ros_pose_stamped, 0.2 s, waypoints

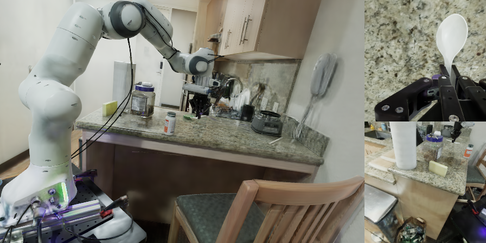R 688 -66 70, 7 -1 -100, -14 99 -2, 9. Camera -197 -665 345, 75 60 -29, 65 -75 15
pose: {position: {x: 0.6878, y: -0.0658, z: 0.0703}, orientation: {x: -0.069, y: 0.997, z: -0.005, w: 0.034}}
gripper: {position: 0.0089}

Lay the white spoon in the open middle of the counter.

pose: {position: {x: 0.7058, y: -0.0710, z: 0.0486}, orientation: {x: -0.051, y: 0.998, z: -0.001, w: 0.026}}
gripper: {position: 0.0000}
